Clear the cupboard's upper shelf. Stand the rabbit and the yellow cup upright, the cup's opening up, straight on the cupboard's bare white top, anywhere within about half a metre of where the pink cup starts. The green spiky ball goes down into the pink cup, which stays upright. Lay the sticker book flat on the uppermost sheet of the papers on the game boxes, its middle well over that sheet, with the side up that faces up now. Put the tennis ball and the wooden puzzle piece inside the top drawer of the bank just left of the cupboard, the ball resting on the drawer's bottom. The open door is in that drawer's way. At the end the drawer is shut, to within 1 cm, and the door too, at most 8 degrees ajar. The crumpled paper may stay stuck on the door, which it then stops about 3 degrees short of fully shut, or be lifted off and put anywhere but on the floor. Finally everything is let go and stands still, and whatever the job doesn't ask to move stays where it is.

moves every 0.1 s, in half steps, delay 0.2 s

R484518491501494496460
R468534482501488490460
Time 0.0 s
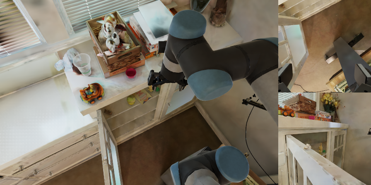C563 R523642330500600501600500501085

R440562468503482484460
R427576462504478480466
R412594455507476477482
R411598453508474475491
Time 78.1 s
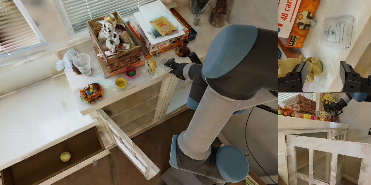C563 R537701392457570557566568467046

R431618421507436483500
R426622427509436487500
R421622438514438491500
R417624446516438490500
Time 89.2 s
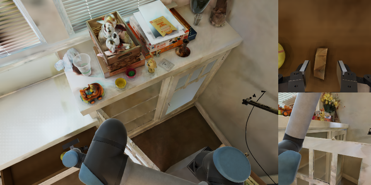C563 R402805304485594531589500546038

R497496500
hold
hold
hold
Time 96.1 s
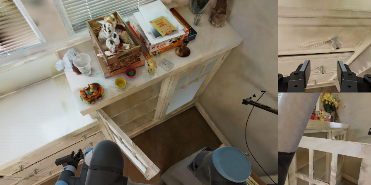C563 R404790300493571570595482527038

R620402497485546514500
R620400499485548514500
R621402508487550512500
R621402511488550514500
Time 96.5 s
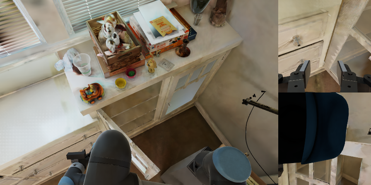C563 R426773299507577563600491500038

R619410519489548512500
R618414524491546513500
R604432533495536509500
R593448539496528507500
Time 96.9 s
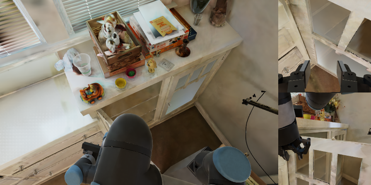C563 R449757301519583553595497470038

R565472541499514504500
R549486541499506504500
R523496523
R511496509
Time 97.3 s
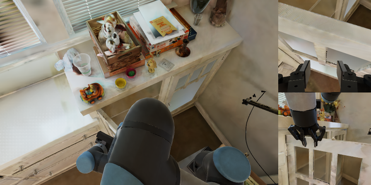C563 R464749308524584548590500455038

R498494499
R498494499
R498496499
R498496499
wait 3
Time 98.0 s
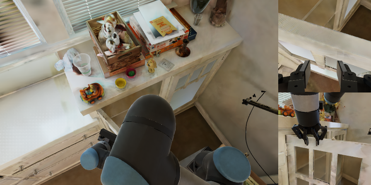C563 R467749311523585548590500455038

hold
R506500502
R512500508
R514500512500498500500
R514500515501496498500
R518500519501490498500
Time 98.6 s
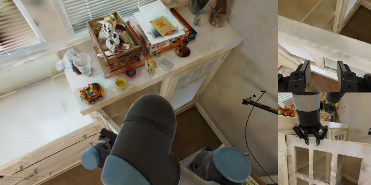C563 R468749311523585548590500456038

R524502524501488498500
R535502536503480497500
R541504544504476498500
R548504561505468497500
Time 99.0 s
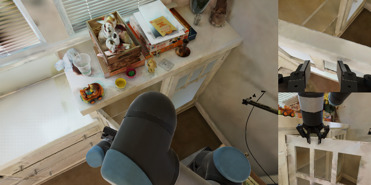C563 R470748314521584549592501460038

R550506571505466497500
R549506586505460497500
R547506595505458497500
R538506602507456498500
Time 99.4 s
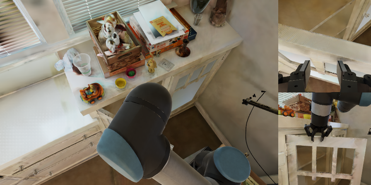C563 R478748326510582556598501481038

R529506603507456498500
R516506597506458500500
R510506591504460498500
R501508581504464498500
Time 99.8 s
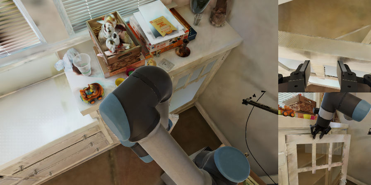C563 R484748344494580560600501509038

R496508577504466498500
R498508562503474500500
R505506555503478500500
R515506540502486501500
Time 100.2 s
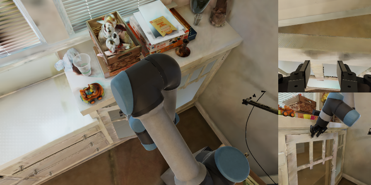C563 R484748358482578560596500529038

R522506535503490500500
R523506525500494500500
R518506519
R511506509
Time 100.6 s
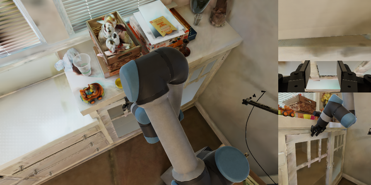C563 R486748367475577559592500540038

R505504504
R503504500
R503504500
R502504501
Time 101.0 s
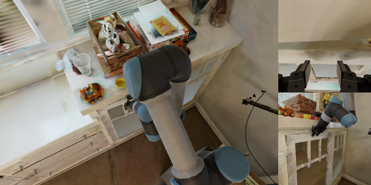C563 R488748369474577558591500541038

R500504500
R501504498
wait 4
R509492484
R516484469
R527470449
R530462441
R528464444
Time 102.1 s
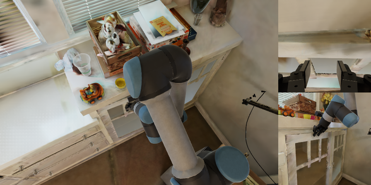C563 R490747365474577558591500541038

R521470458
R510482480
R502488494
R497494503
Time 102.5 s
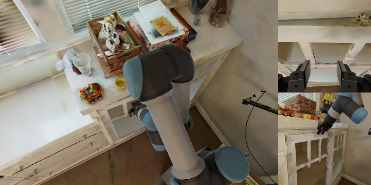C563 R494743356474578558591500541038

R499494502
R499494502
R499494502
R499496502
hold
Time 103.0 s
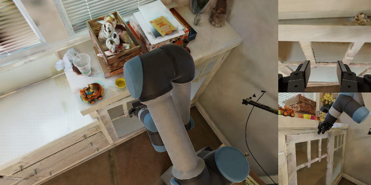C563 R495742355474577558591500541038

hold
hold
hold
hold
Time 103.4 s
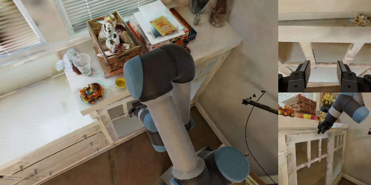C563 R495741355474577558591500541038

hold
hold
hold
hold
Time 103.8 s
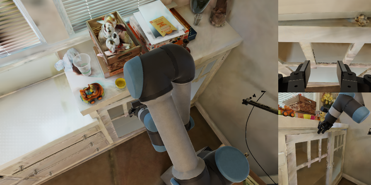C563 R495741355474577558591500541038

hold
hold
hold
hold
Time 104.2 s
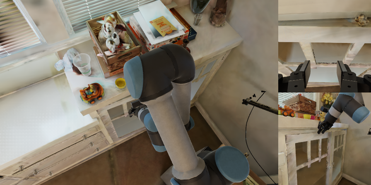C563 R495741355474577558591500541038

done
